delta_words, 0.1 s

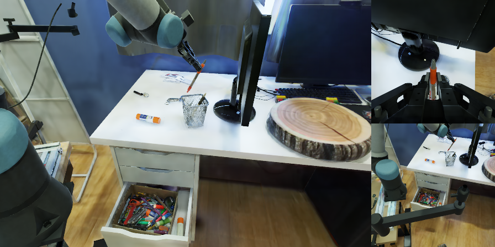R 44 241 714, 62 79 7, 7 4 -100, 10. Camera 490, 1 57 82, 100 -1 0

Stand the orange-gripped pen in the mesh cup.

R right 4 down 1 near 7 tipnear 5 ccw 1 tipright 9 close 10
